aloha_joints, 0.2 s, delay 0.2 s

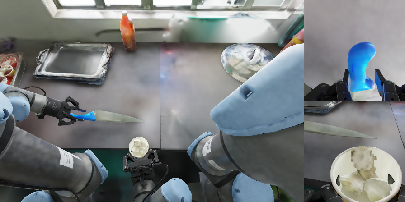R joints 31 -100 -151 -59 37 135, 202 25 38, 88 10 -46, 11 -99 -1, 74. L joints -48 -95 -134 -67 62 -31, 380 300 49, 2 -61 -79, 98 -15 14, 43. Camera 40 -26 735, 49 -3 -87, -9 -100 -1
[-0.837, -1.662, -2.339, -1.174, 1.087, -0.539, 0.49, 0.549, -1.737, -2.642, -1.023, 0.638, 2.362, 0.84]

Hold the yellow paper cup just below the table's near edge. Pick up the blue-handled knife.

[-0.881, -1.716, -2.284, -1.176, 1.108, -0.640, 0.29, 0.473, -1.745, -2.684, -0.892, 0.592, 2.259, 0.84]
